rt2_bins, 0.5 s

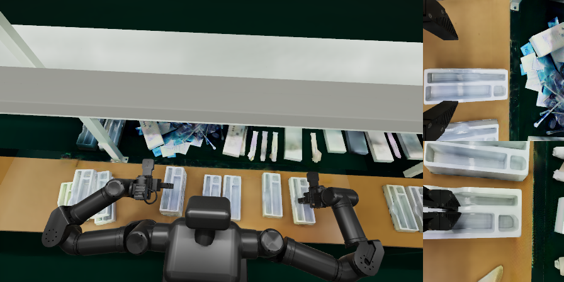R 261 -520 74, 15 0 -99, 0 -100 0, 5. L 265 251 215, 29 -1 -96, -1 -100 1, 108. Camera -95 -16 1345, 49 1 -87, 5 -100 1

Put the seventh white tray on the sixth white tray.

0 139 141 130 128 124 129 255 128 128 128 128 128 128 0
